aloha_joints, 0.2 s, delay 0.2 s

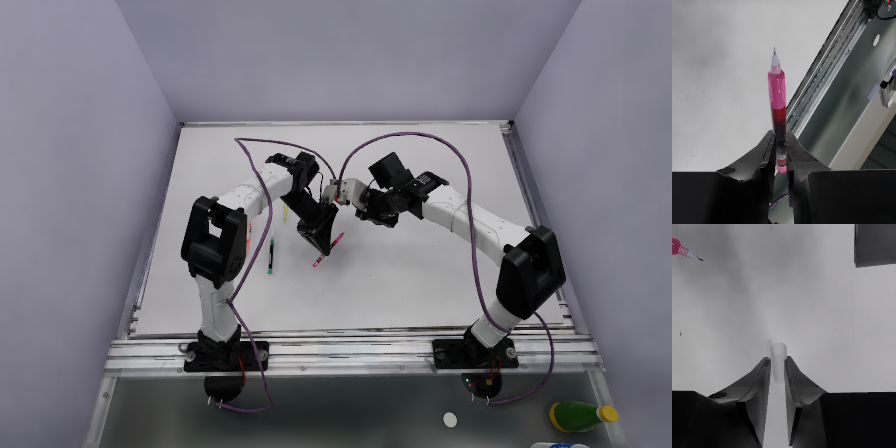R joints 37 95 77 -43 -8 -42, 312 -68 132, 29 40 -87, 95 -21 22, 13. L joints -27 112 88 -70 45 14, 236 60 118, -36 -61 -70, -48 -53 70, 9. Camera -167 45 951, 49 -1 -87, -1 -100 0
[-0.471, 1.947, 1.534, -1.221, 0.784, 0.239, 0.10, 0.640, 1.656, 1.349, -0.755, -0.142, -0.732, 0.15]

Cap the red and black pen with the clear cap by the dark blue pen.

[-0.469, 1.947, 1.534, -1.221, 0.784, 0.238, 0.00, 0.718, 1.530, 1.180, -0.497, -0.127, -1.067, 0.00]
